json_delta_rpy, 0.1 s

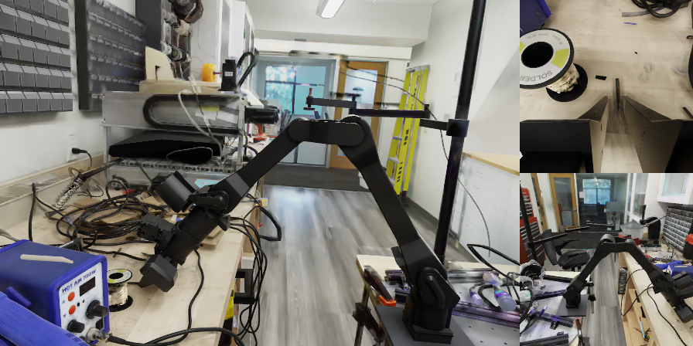R 526 -58 14, 64 6 -76, 9 -100 0, 17. Camera 285 562 381, 4 -98 -21, -100 -6 6

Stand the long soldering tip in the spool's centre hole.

{"arm": {"position": {"x": -0.4, "y": 0.1, "z": -0.2}, "rotation": {"roll": -0.2, "pitch": 0.2, "yaw": 0.2}, "grip": 0.00}}
